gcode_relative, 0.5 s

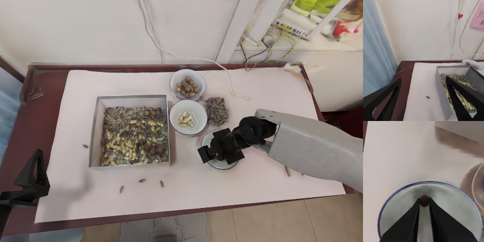R 402 -171 40, -10 26 -96, 94 33 -1, 19. L 378 295 244, 99 1 -14, 1 -100 0, 89. Camera 298 3 603, 38 -11 -92, -6 -99 10

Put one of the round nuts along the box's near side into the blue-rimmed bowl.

T1 G91 G1 X2.5 Y3.2 Z9.2 A0.2 B0.5 C-0.4 S33.9
T2 G91 G1 X0.0 Y0.0 Z0.0 A0.0 B0.0 C0.0 S88.9
